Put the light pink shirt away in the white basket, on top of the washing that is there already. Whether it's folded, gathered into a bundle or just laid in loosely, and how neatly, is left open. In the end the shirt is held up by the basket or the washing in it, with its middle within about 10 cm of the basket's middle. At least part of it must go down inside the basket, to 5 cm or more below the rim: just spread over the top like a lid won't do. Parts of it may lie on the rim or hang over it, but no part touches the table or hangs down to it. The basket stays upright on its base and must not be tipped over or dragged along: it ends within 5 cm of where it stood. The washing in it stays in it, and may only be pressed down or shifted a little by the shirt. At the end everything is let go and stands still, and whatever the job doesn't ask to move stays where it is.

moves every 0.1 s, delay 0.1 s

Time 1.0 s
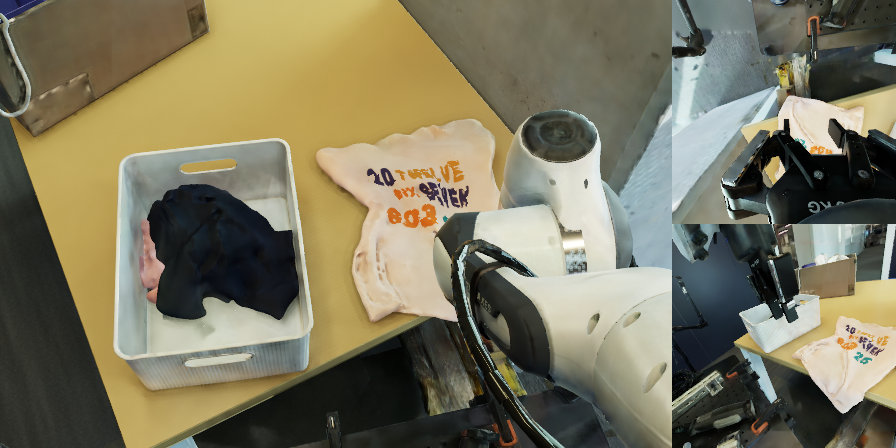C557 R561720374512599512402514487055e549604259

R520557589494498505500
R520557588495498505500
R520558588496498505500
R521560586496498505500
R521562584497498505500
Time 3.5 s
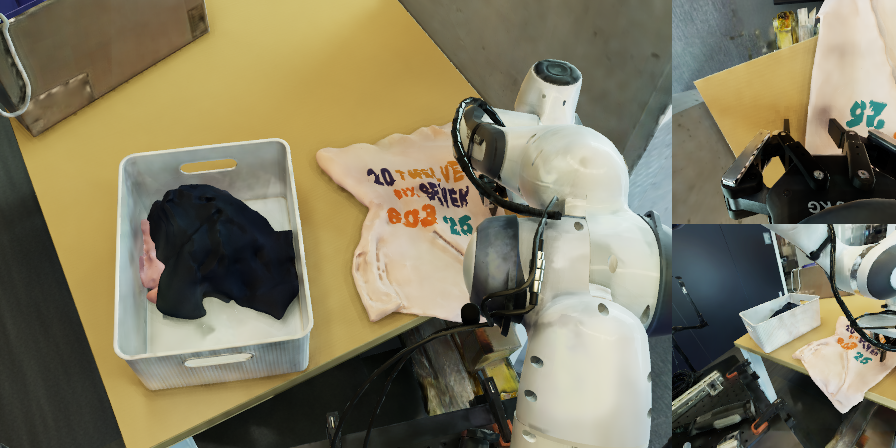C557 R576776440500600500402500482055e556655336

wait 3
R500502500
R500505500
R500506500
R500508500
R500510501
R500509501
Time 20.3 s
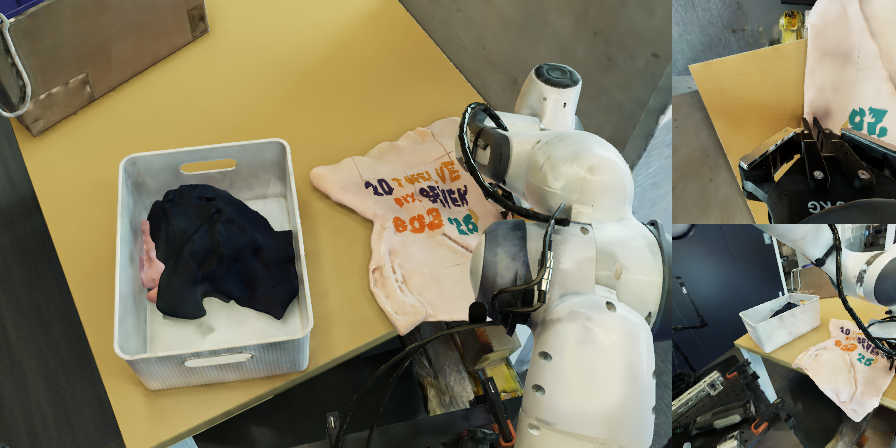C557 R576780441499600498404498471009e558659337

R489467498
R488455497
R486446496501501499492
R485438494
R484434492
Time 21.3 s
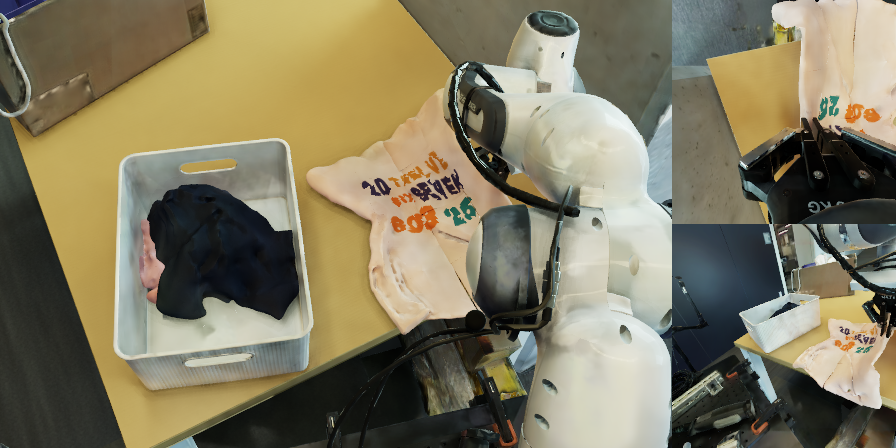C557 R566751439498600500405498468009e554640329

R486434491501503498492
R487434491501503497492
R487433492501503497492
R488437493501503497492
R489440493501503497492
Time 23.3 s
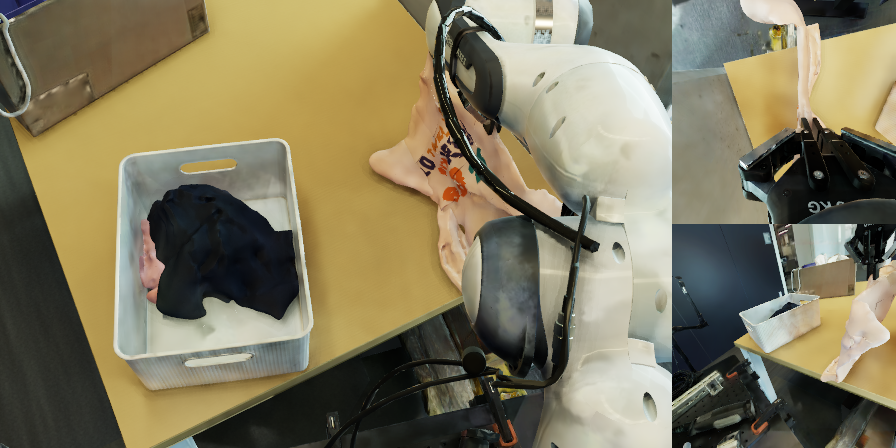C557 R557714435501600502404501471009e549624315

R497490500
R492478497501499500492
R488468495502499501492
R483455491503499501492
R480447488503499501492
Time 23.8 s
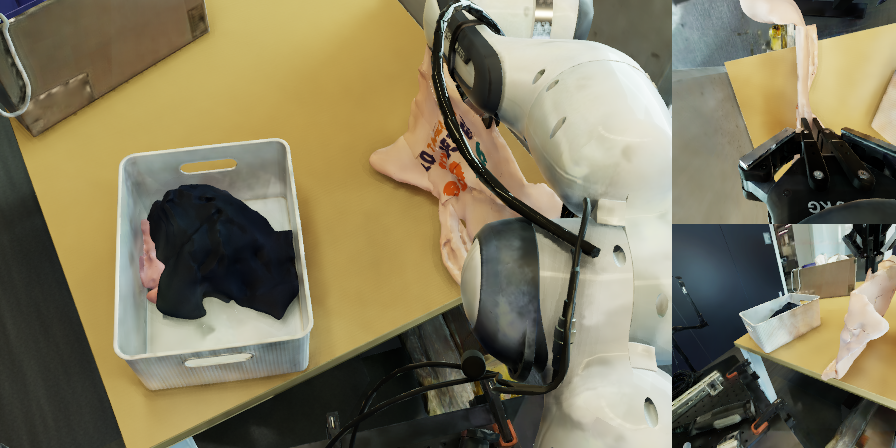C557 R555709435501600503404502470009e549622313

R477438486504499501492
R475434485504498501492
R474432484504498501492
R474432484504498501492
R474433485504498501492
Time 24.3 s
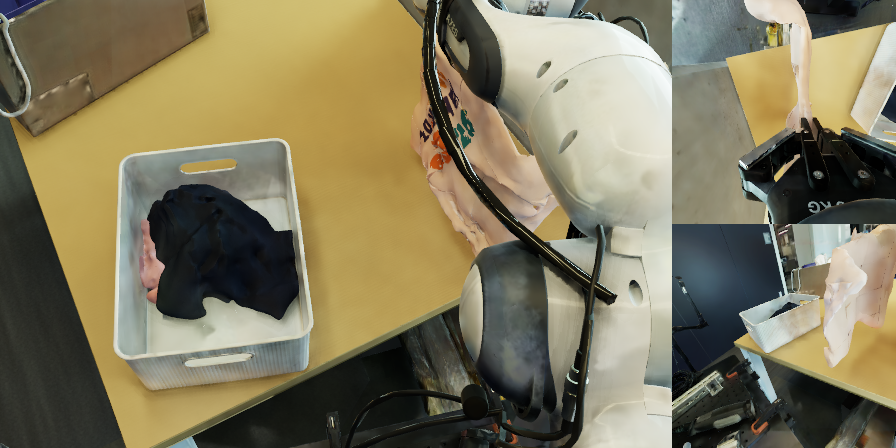C557 R546685430500600508405502469009e547616305

R473435485504498501492
R470438484503498501492
R466440483503498501492
R461444482
R457448480502498500492
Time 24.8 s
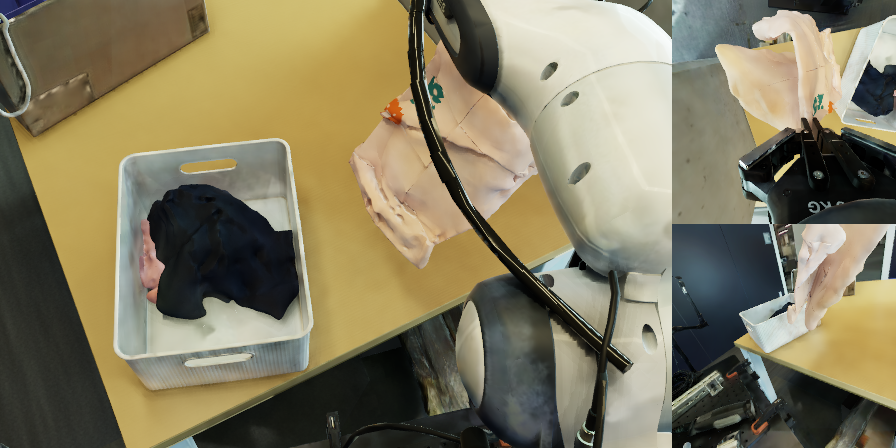C557 R535660423499599512406503467009e544611297

R451455478
R448461476500498500492
R443470474499497500492
R441476472499497500492
R439485471498497500492
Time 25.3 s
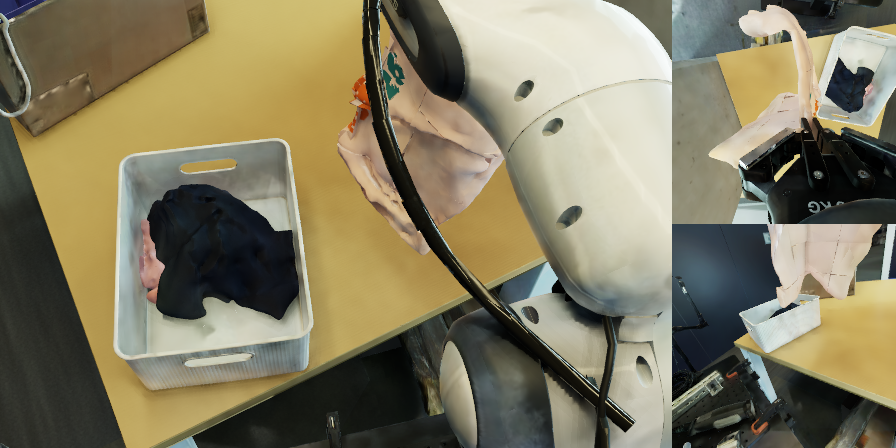C557 R516643412498599512406503465009e541609292

R438491470498498500492
R438497469497498500492
R438500469497498500492
R438503468496498500492
R438504468496498500492
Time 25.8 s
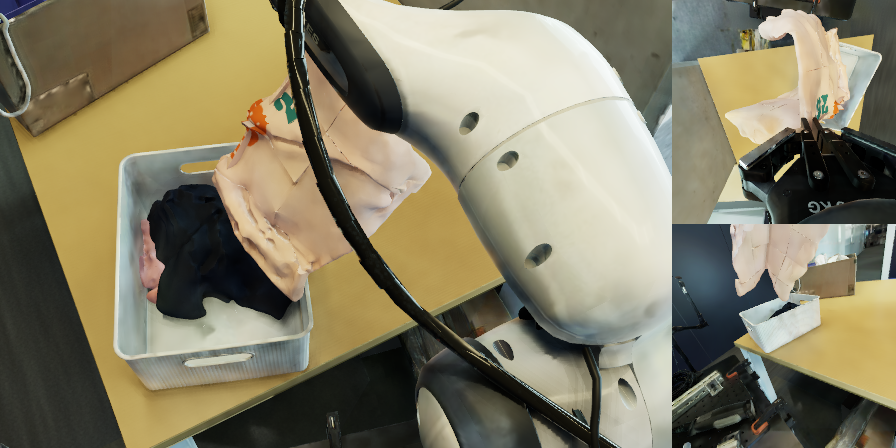C557 R492640399498600508407502463009e536609289

R441510471496498500492
R444516474496498500492
R453527480496498500492
R461538485496498500492
R473545492497499500492
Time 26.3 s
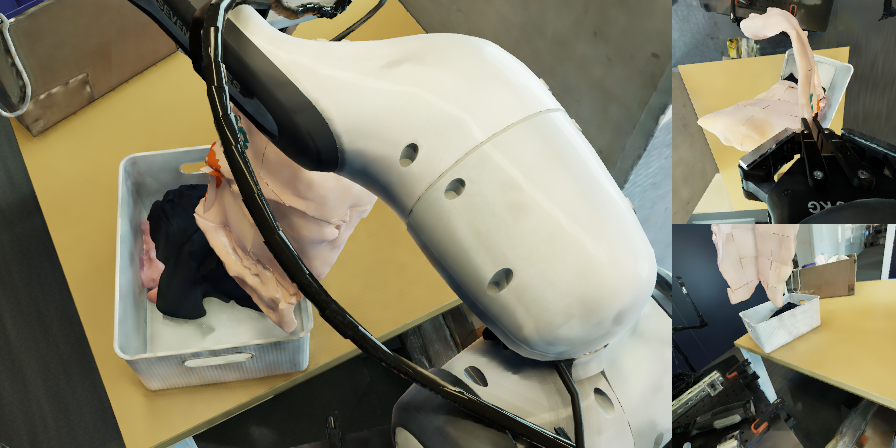C557 R471643386499600503408500461009e532609288

R479548498498499500492
R486543501
R490537502
R493527503
R495520502
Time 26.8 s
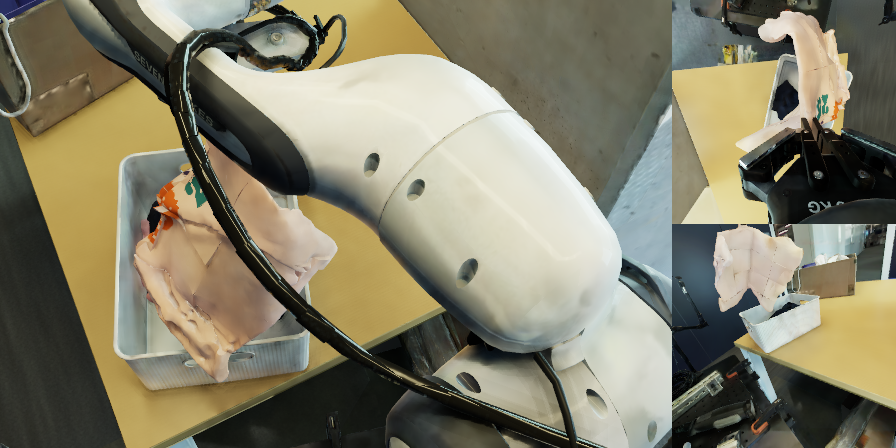C557 R465657384502600499408501460009e531609287

R495512502
R496507501
R496503501
R496502501
R496502501
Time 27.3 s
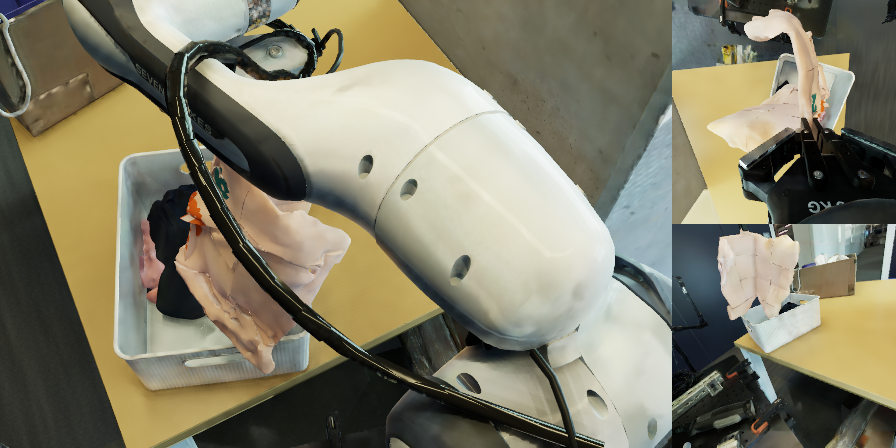C557 R465661384502600499408501460009e531609287

R496503501
R497503500
R498502499
hold
hold
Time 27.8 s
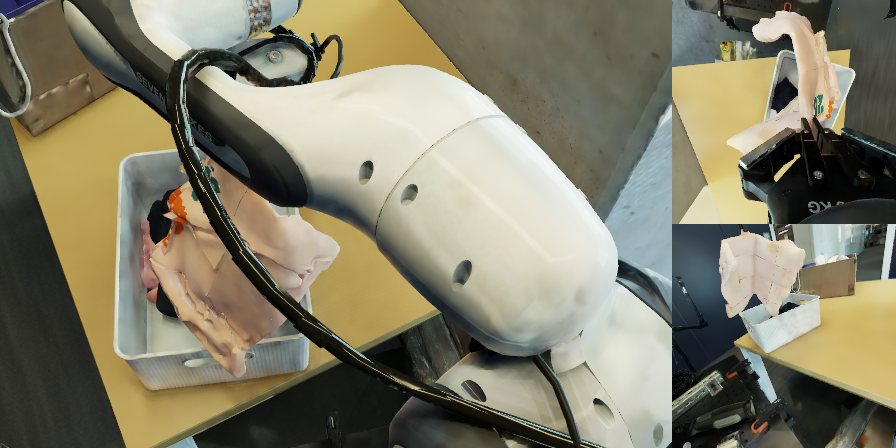C557 R464661384501600501408501460009e531608286

hold
hold
hold
hold
hold
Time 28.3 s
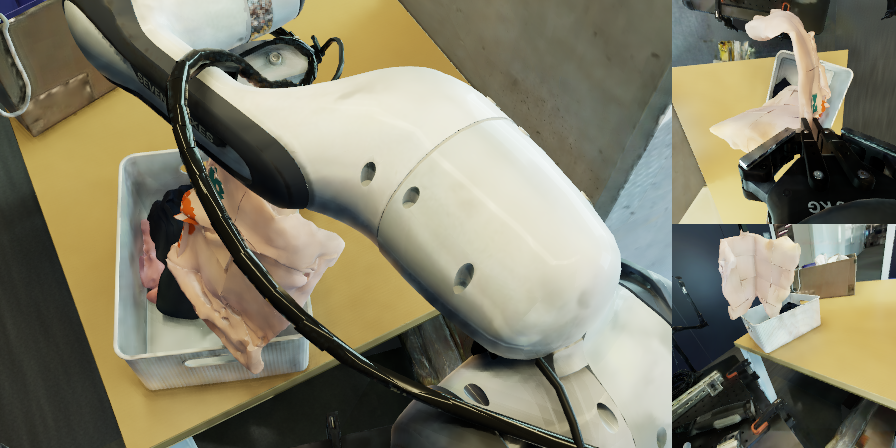C557 R464661384500600501408500460009e532608286

hold
hold
hold
hold
hold
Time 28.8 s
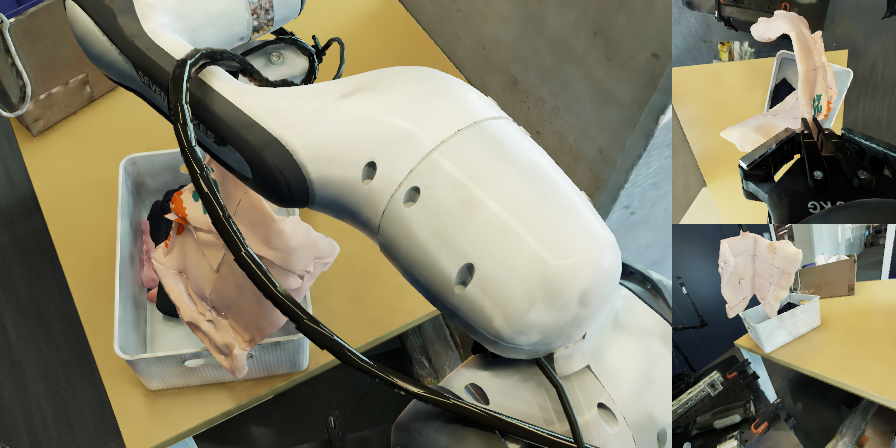C557 R464661384500600500408500461009e532608286

hold
hold
hold
hold
hold
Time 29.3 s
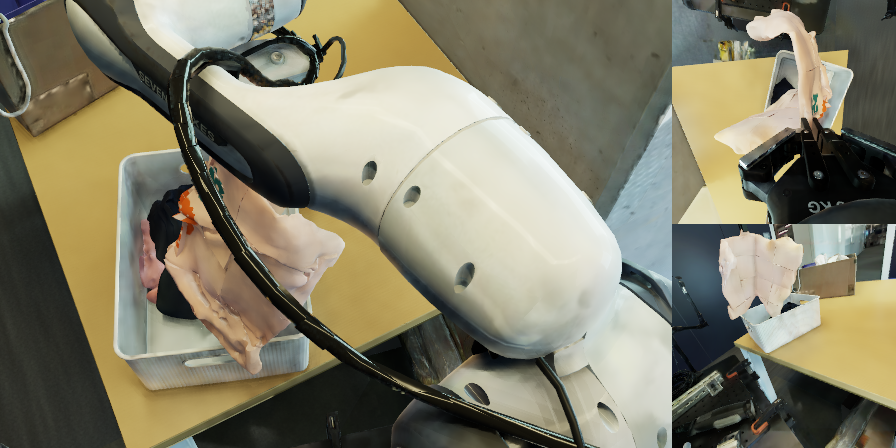C557 R464661384500600500408500460009e532608286

hold
hold
hold
hold
hold
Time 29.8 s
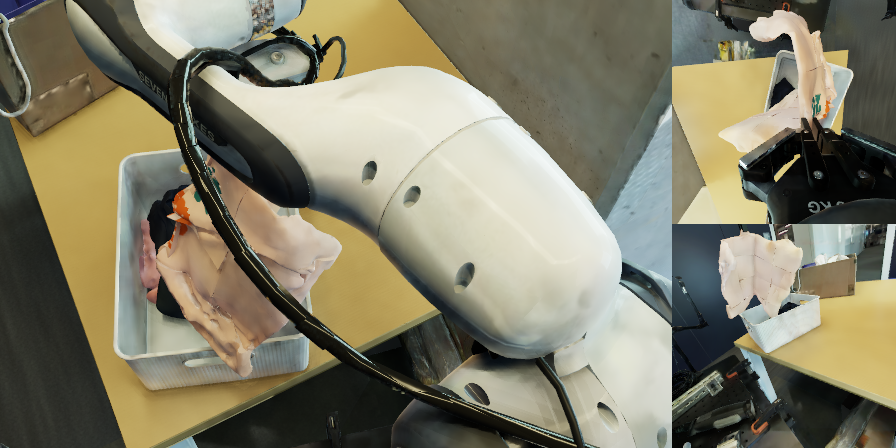C557 R464661384500600500408500460009e532608286

hold
hold
hold
hold
hold
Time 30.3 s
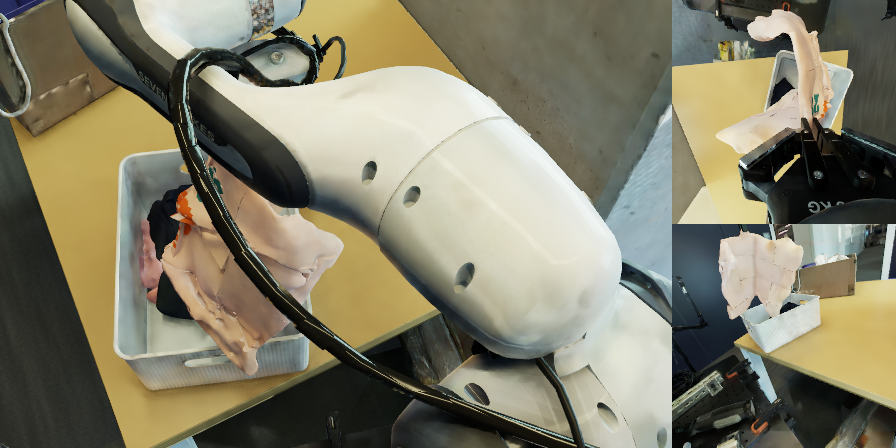C557 R464661384500600500408500460009e532608286

hold
hold
hold
hold
hold
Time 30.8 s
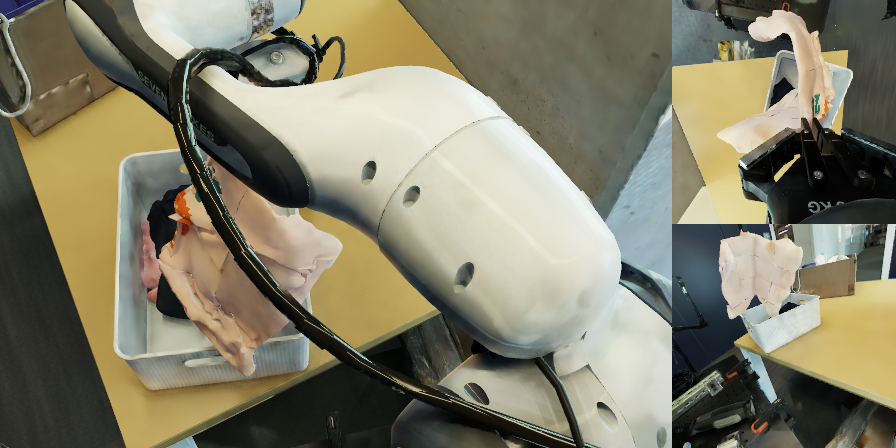C557 R464661384500600500408500460009e532608286

hold
hold
hold
hold
hold
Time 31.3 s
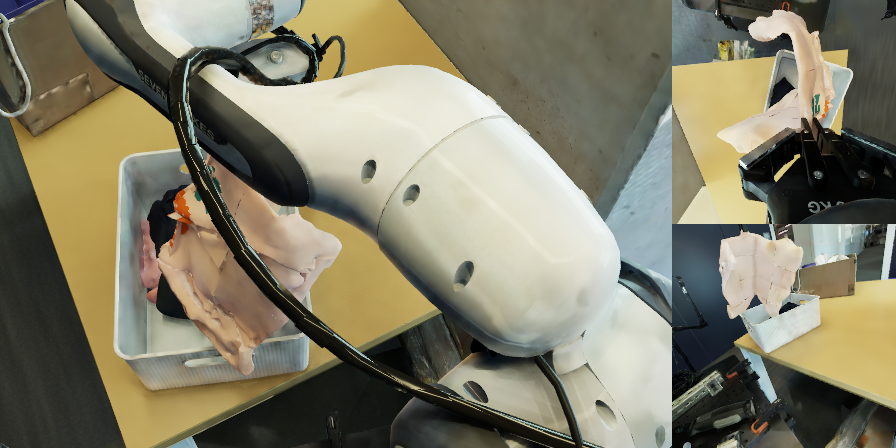C557 R464661384499600500408500460009e532608286

hold
hold
hold
hold
hold
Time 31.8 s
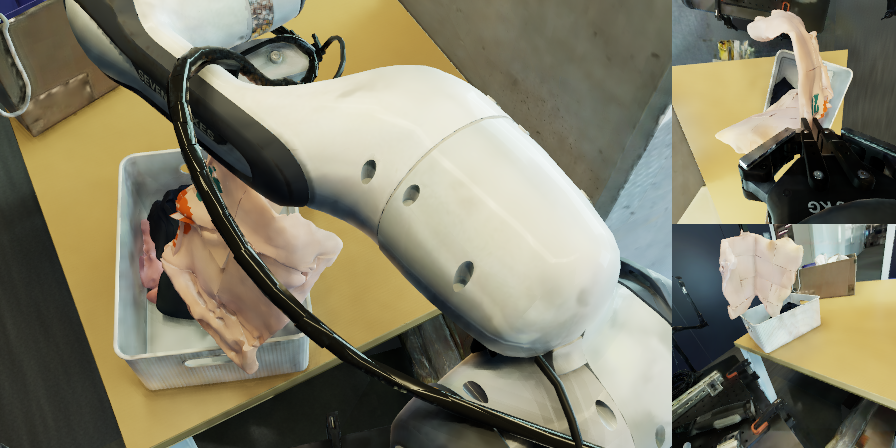C557 R464661384499600500408500460009e532608286

hold
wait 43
R500509500499500500492
R500518500
R498534502
R496549505
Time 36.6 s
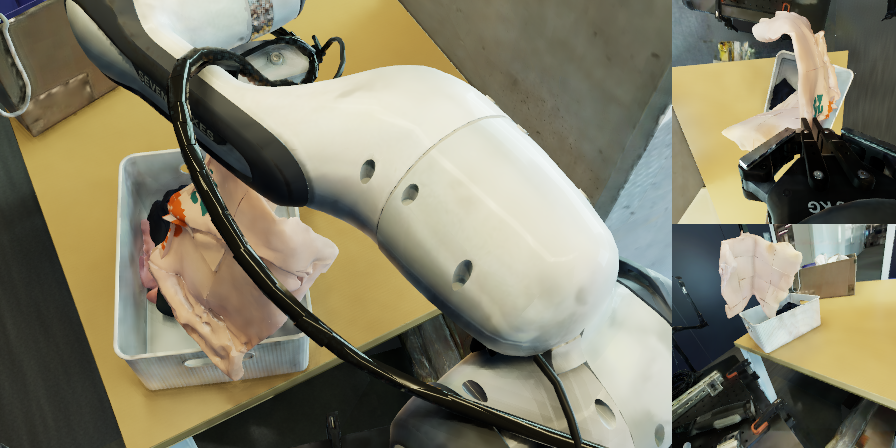C557 R464663384500600499408500460009e531609287

R491558516500499500492
R487562524
R481556537
R474549547
R469543555502500502492
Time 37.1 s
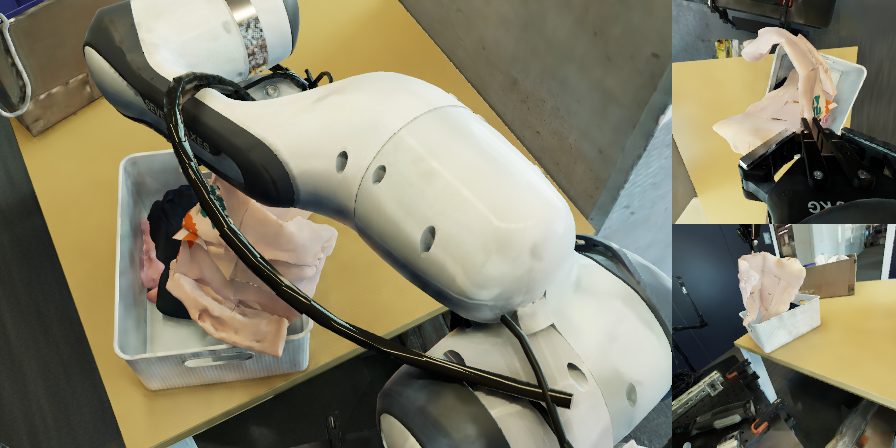C557 R462681390502600498409501459009e529612293

R465538560504500503492
R465540561505501504492
R465544560506501505492
R467549556506501505492
R470552552507501504492
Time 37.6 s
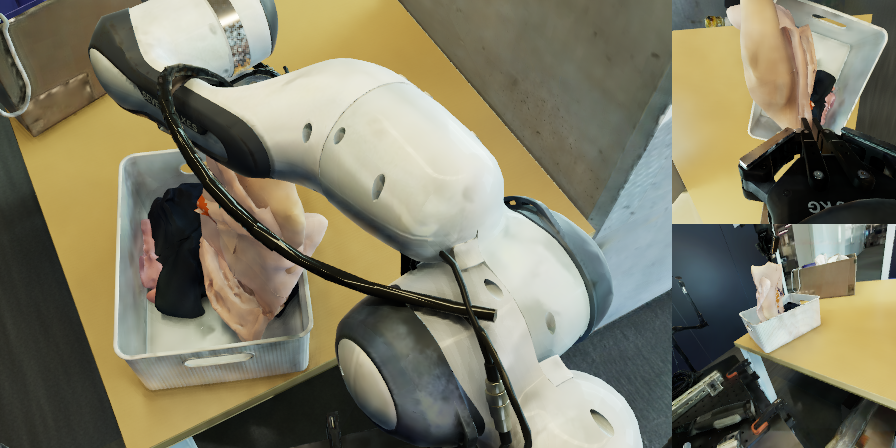C557 R453695408499600501409499458009e523623308

R473553545506501504492
R474556539506501504492
R475557532505501504492
R477557527504501503492
R479553520503501503492
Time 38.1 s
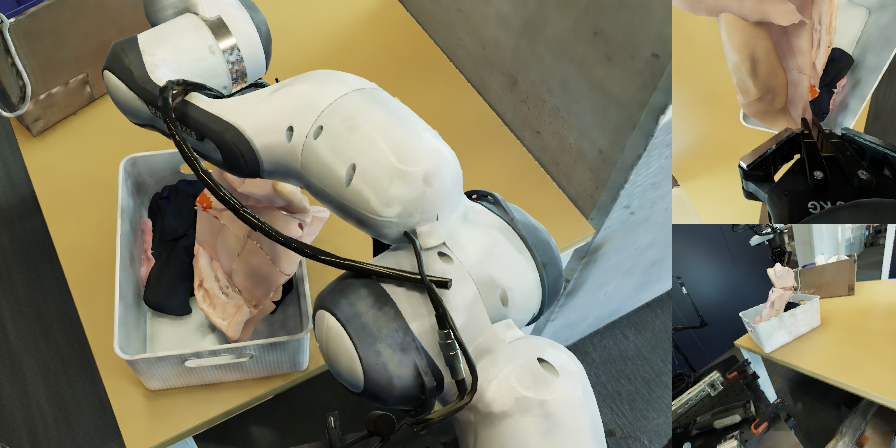C557 R448710422496600507409499459009e518633318

R481549516502501502492
R483541511
R483536508
R484529505
R486524503
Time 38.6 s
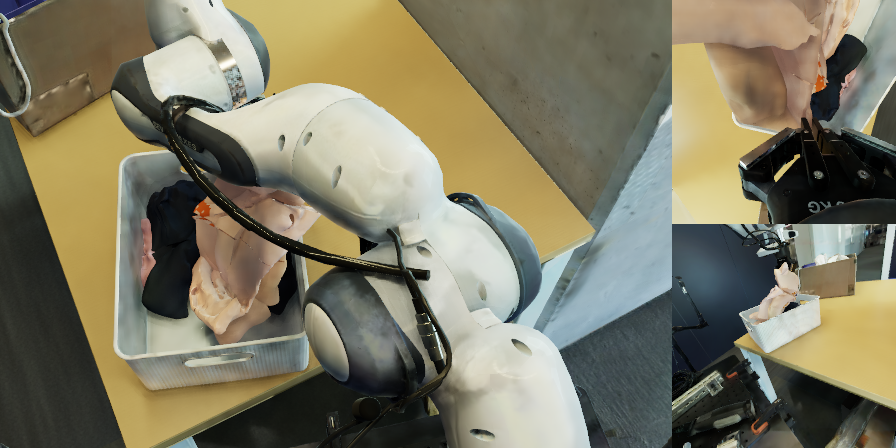C557 R446720426495600508409499459009e516639322

R487521502
R488520501
R489519501
R489519500
R489519500
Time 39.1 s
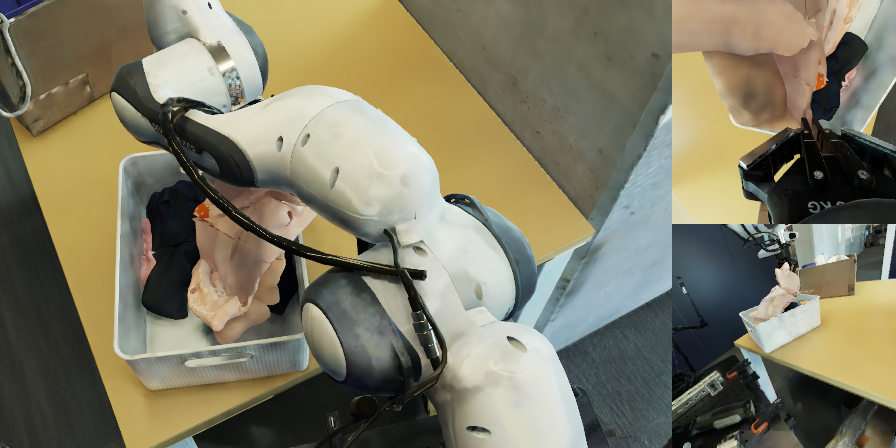C557 R446721427495600508409499458009e516641322

R489519500
R489519500
R490519501
R490519501
R490519501
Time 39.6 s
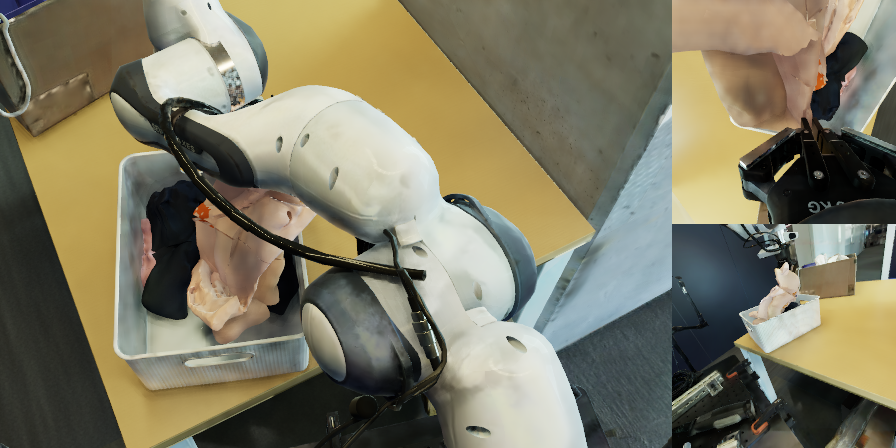C557 R445721427495600508409499458009e516641322

R490518501
R490518501
R490518501
R490518501
R490517501
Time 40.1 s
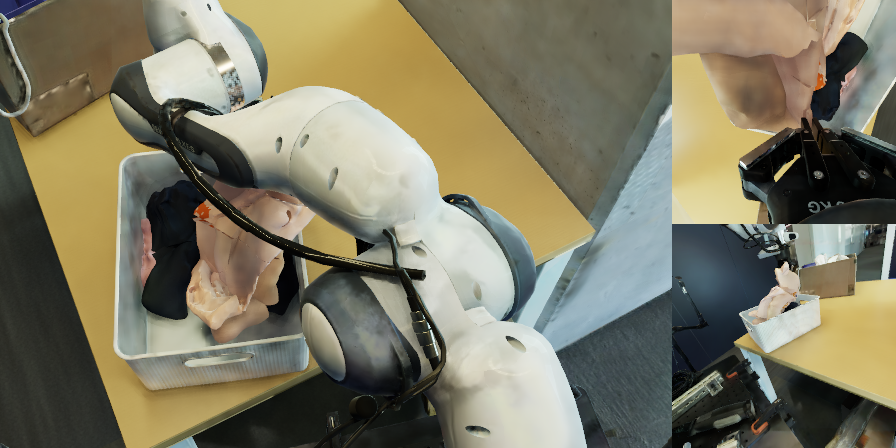C557 R445721427495600508409499458009e516641322

R491517501
R491517501
R491517501
R491517500
R491517500
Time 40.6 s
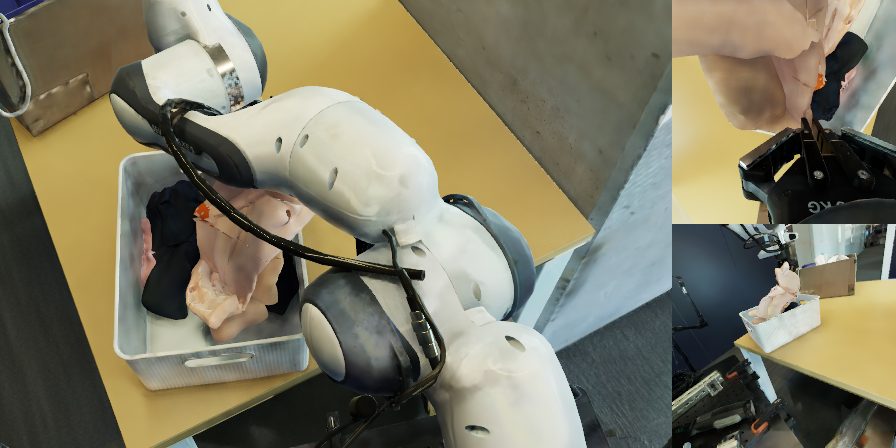C557 R445722427495600508409499458009e516641322

R491517500
R492517500
R492517500
R492516500
R492515499
R493513499
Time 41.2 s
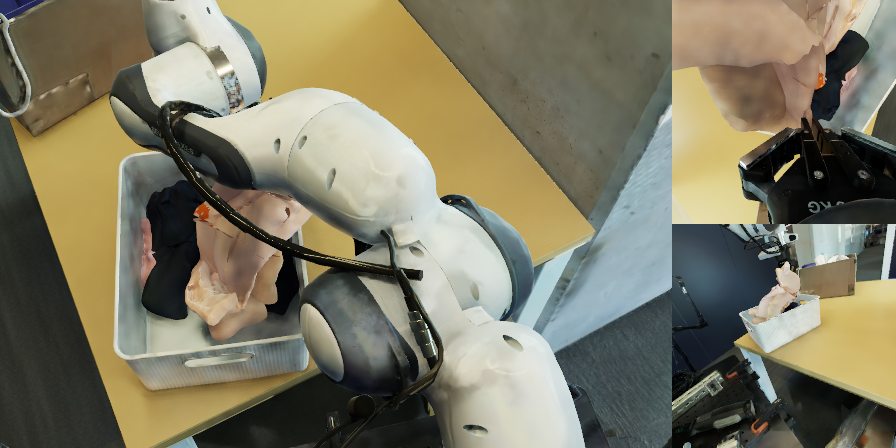C557 R445723427495599509409499458009e515641323

R493512499
R493512499
R494512499
R494512499
R494511499
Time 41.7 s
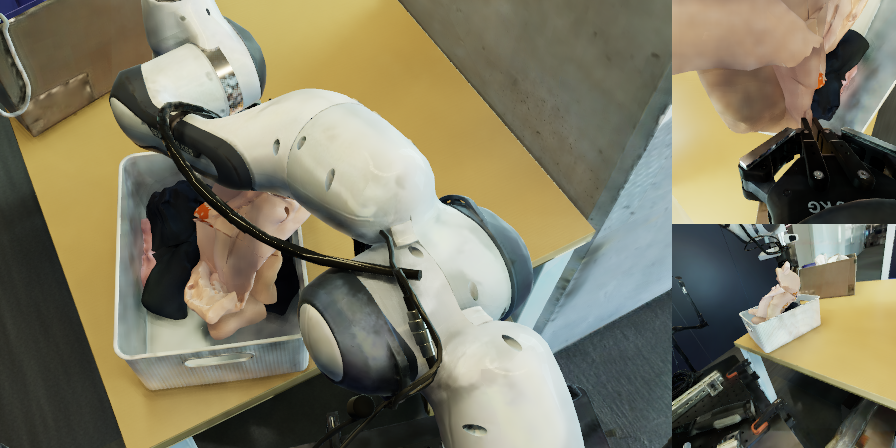C557 R444723427495599509409499458009e515642323

R494511498
R494511498
R494511498
R494511498
R494511498
R494511498
R494511498
R494511498
R494511499
R494511499
R494511499
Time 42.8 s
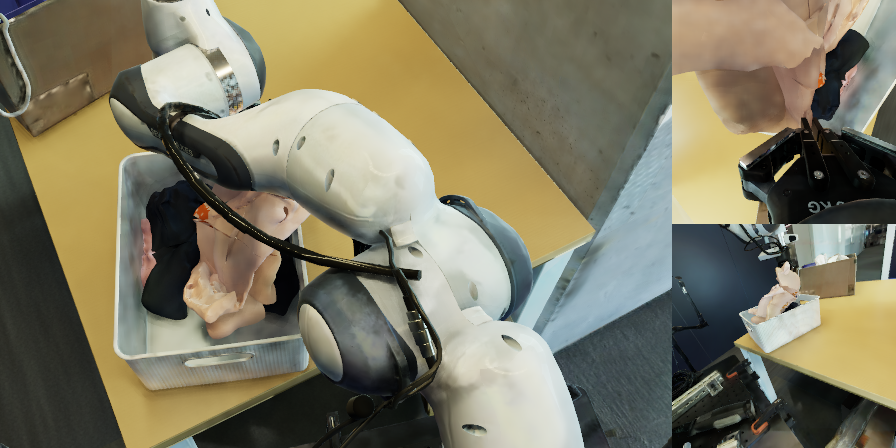C557 R444723427495599509409499458009e515642323

R494511499
R494511499
R494511499
R491511498
R487512497
R480514496
R474516496
R470518495
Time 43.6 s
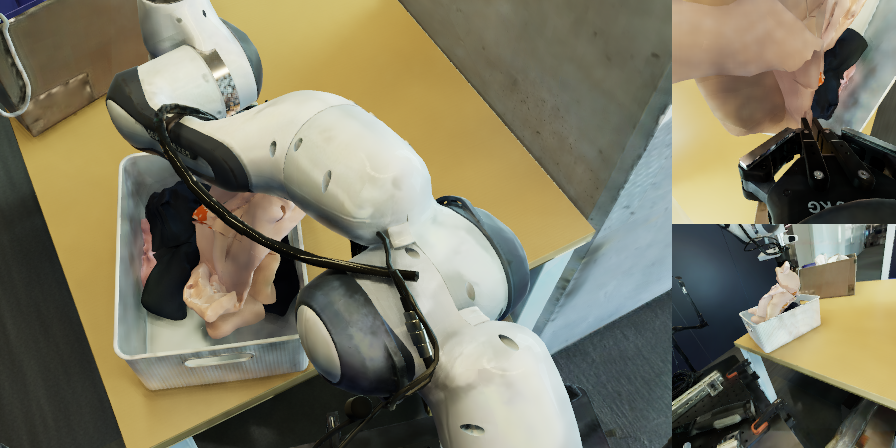C557 R442723427494599509409499458009e514642323

R469519495
R472519495
R477518496
R485515497
R491513497
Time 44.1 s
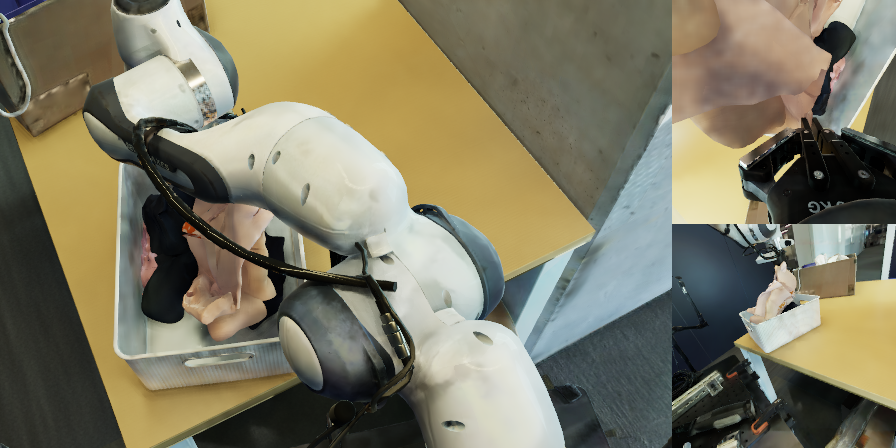C557 R434725426494599510409498458008e510647323

R494512497
R495512496
R496512496
R496512495
R496512495
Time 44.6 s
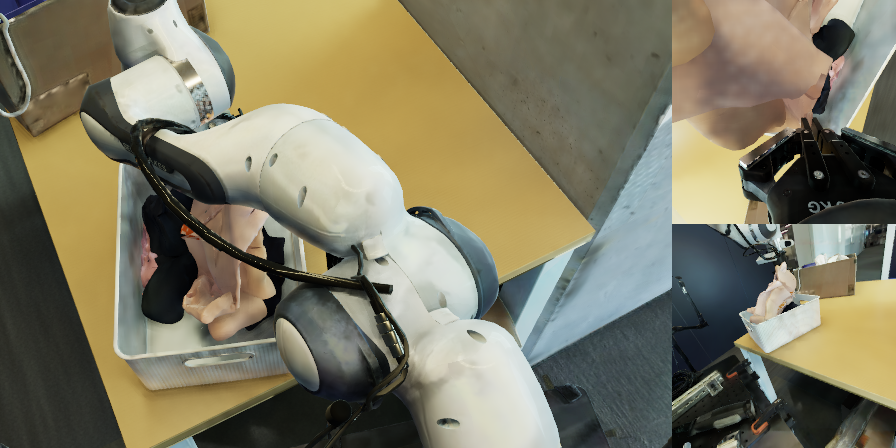C557 R433726427493599510409498458009e509648324

R496512495
R496511495
R496511495
R496511495
R496511494
R496511494
R496511494
R496511494
R496511494
R496511494
R496511494
R497511495
R497511495
R497511495
R497511494
R497511494
R497511494
R497511494
R497511494
R497511494
R497511494
R497511494
R497511494
R497510494499501499537
R497509494499501499537
R497508494499501499535
R499506495499500500525
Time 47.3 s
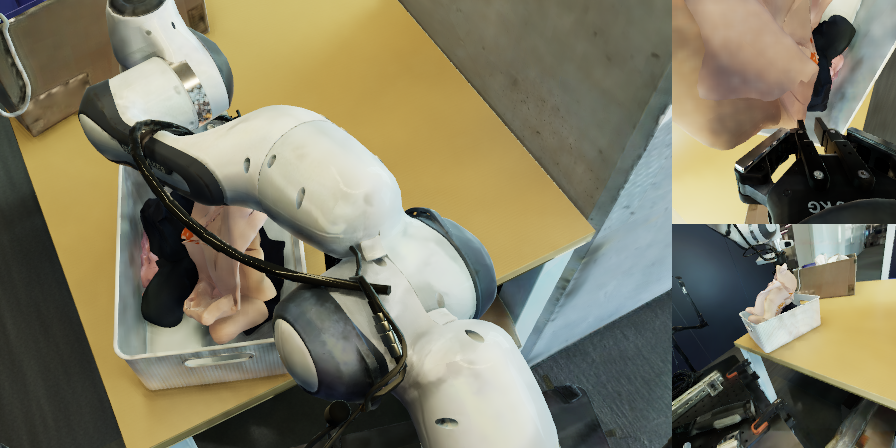C557 R432726426493599510409498459024e509649324

R501500496500500500516
R502494496500500500507
R503483493
R504472491
R508457484
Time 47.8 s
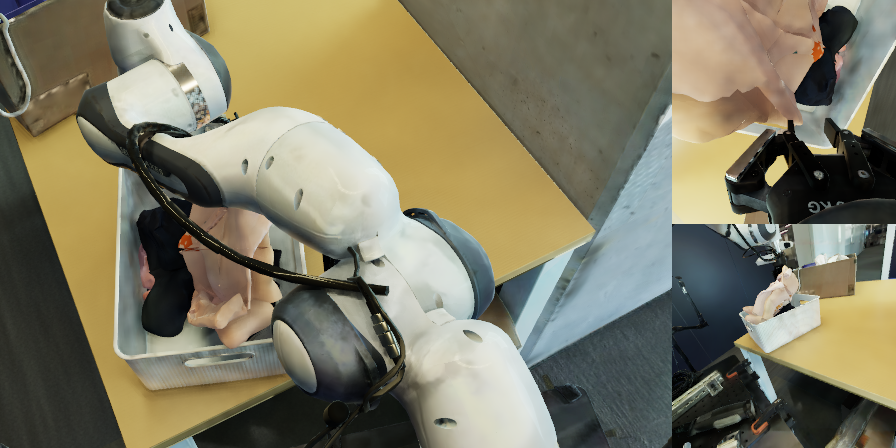C557 R432726426493599510409498459045e509648323

R511445477
R516436466
R520430458496500499500
R524430451494500498500
R528432447493500497500
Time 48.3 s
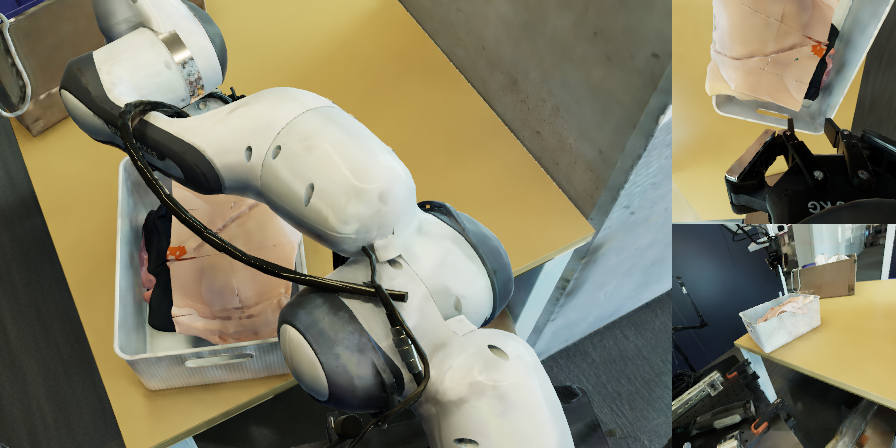C557 R433708421494599511409499459046e511639318

R527442450493500497500
R525452454493501497500
R521466462493501498500
R517476469494500498500
R513486478496500499500
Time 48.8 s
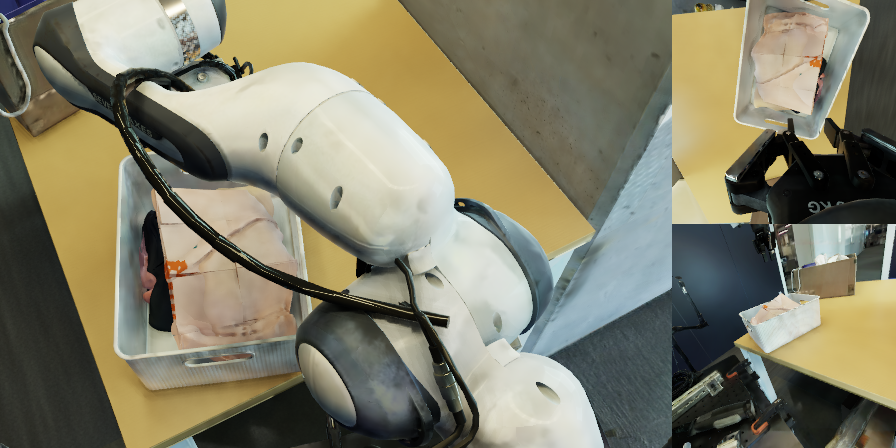C557 R440688408498600505409501459046e515628311

R509492485497500500500
R507495488
R506496489
R506495489
R506495490
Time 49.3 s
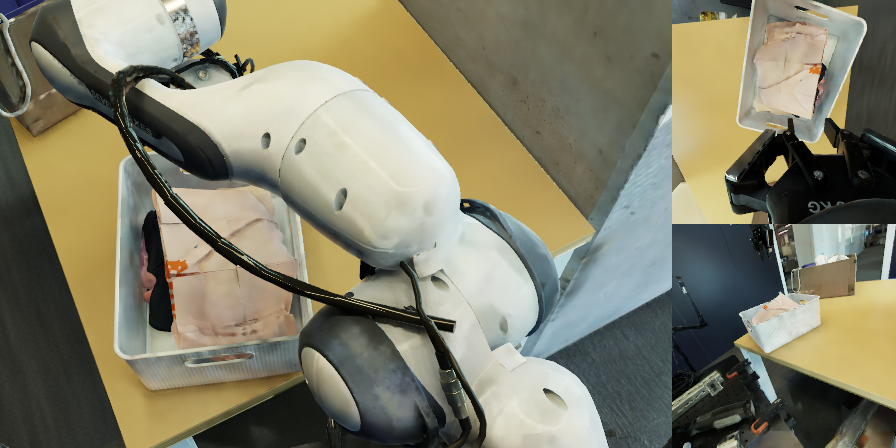C557 R441687406500600503409501459046e516626309

R506494491
R505495493
R503497495
R501499497
hold
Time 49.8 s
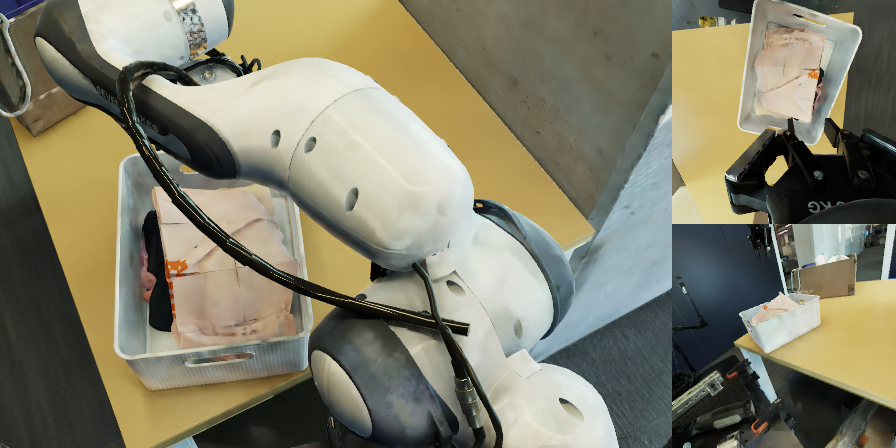C557 R443685403499600502408500460046e518624308

R498502502
R498502503
R498501504
R498501504
R498501504
R498501504
R498501504
R498501503
R498501503
R498500503
R498500503
R498499503
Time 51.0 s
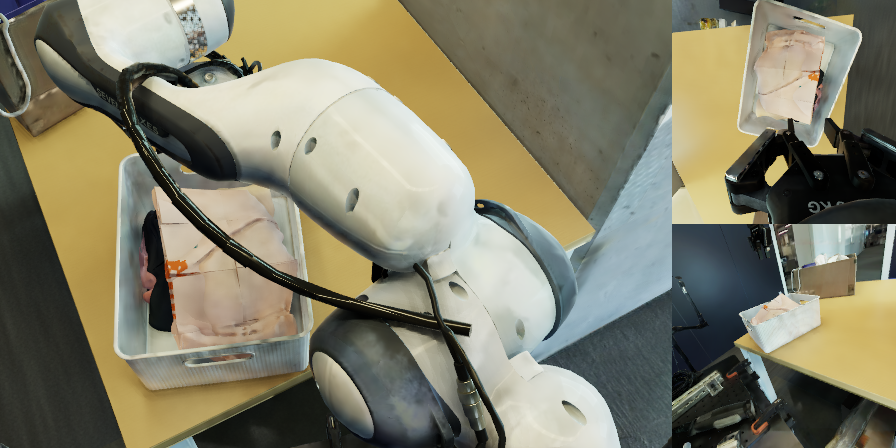C557 R443686402499600501408500460046e518624308

R498499503
R499499502
hold
hold
hold
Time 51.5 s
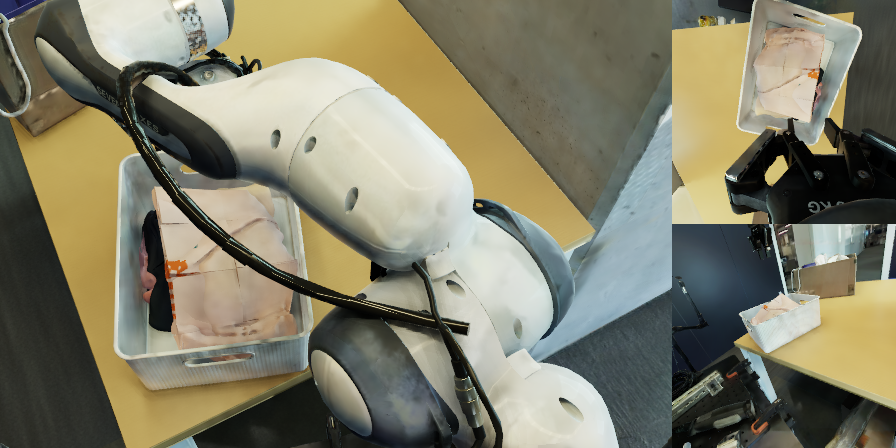C557 R443686403499600502409499459046e518624308

hold
hold
hold
hold
hold
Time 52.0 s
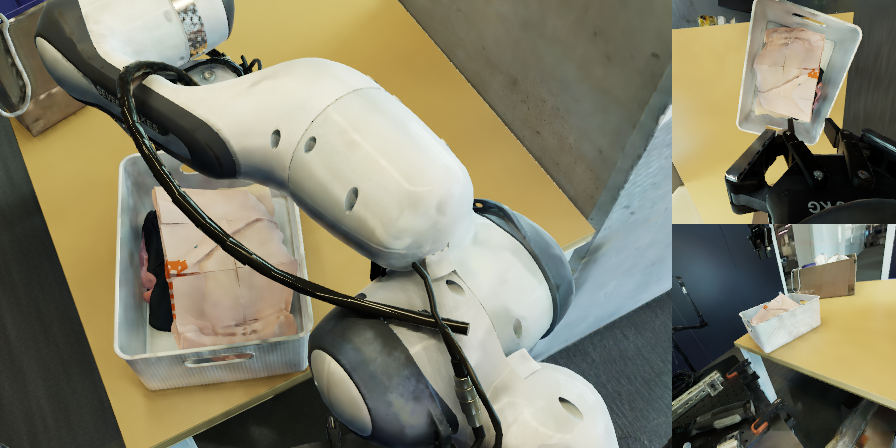C557 R443686403499600502409499459046e518625308

hold
hold
hold
hold
hold
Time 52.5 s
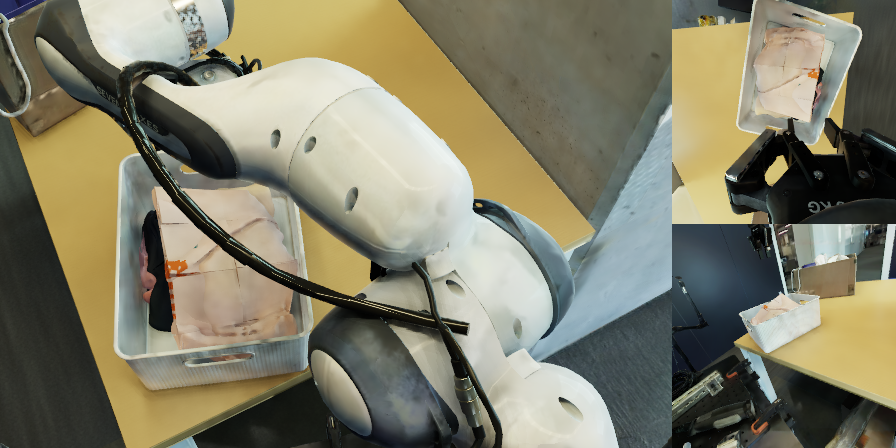C557 R443686403499600502409499459046e518625308

hold
hold
hold
hold
hold
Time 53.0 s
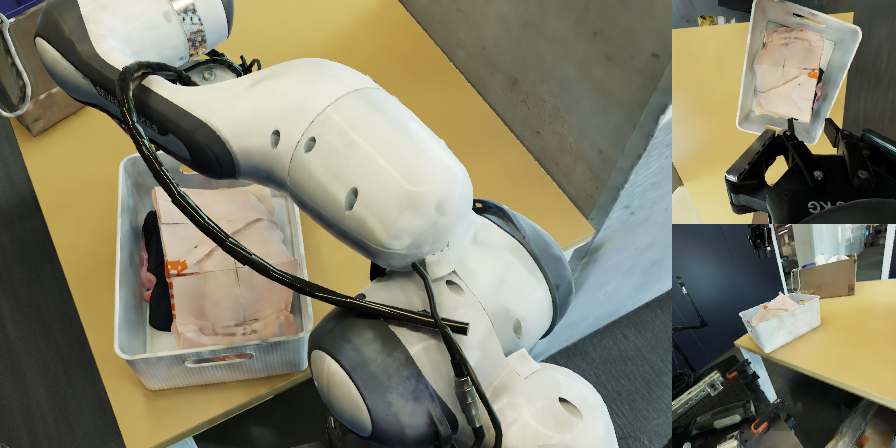C557 R442686403499600502409499459046e518625308

done
